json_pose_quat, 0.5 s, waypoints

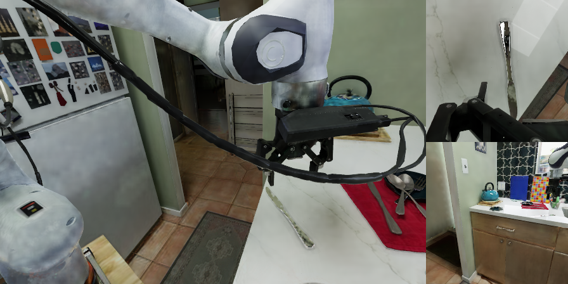R 410 -293 128, 0 0 -100, -73 69 0, 88. Camera 39 -438 410, 64 64 -42, 67 -74 -10
{"arm": {"position": [0.410, -0.293, 0.128], "rotation": [0.001, -0.396, 0.918, -0.002], "gripper": 0.088}}

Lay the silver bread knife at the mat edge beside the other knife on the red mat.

{"arm": {"position": [0.423, -0.290, 0.088], "rotation": [0.002, -0.429, 0.903, 0.001], "gripper": 0.043}}
